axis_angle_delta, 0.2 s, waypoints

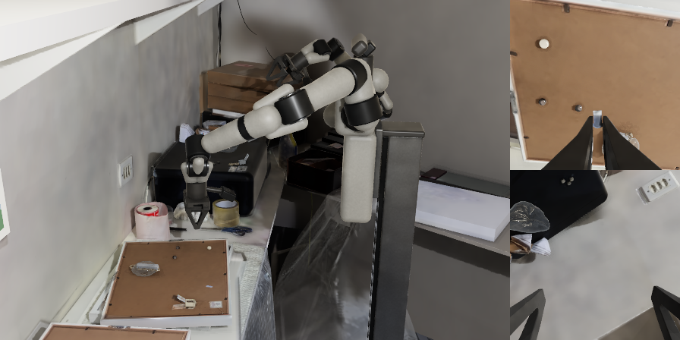R 279 -253 482, 78 4 -62, 29 86 43, 90. L 433 276 171, 2 1 -100, -34 94 0, 8. Camera 31 1790 905, 14 -93 -34, -99 -15 0

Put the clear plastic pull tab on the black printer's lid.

left position: -0.3 0.1 0.0; rotation: 0.11 0.98 -0.19 1.0; gripper: 0.0
